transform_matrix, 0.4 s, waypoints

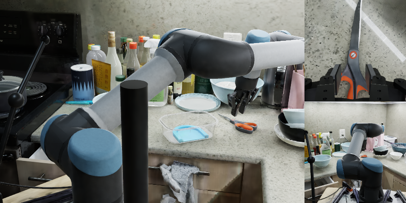R 705 124 61, 8 23 -97, 99 -13 5, 31. Camera -443 -673 631, 63 69 -37, 74 -67 0
matrix: 0.117 0.990 0.078 0.705 0.964 -0.132 0.232 0.124 0.240 0.048 -0.970 0.061; gripper: 0.031

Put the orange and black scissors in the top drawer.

matrix: 0.125 0.989 0.078 0.709 0.963 -0.140 0.230 0.141 0.238 0.047 -0.970 0.025
